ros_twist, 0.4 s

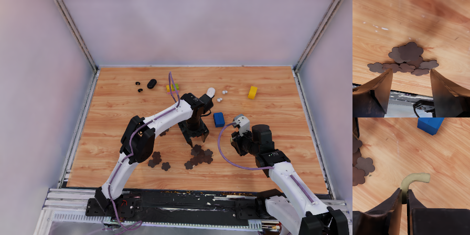R 254 -206 95, 65 45 -62, 57 -82 0, 9. L 278 -51 55, -3 -3 -100, 42 -91 1, 53. Camera -144 -19 973, 51 6 -86, 2 -100 -5

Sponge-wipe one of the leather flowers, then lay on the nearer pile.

right_twist: {linear: {x: 0.002, y: 0.000, z: 0.002}, angular: {x: 0.00, y: -0.02, z: -0.01}}
right_gripper: {position: 0.000}
left_twist: {linear: {x: -0.001, y: 0.000, z: -0.030}, angular: {x: 0.01, y: 0.00, z: -0.09}}
left_gripper: {position: 0.053}
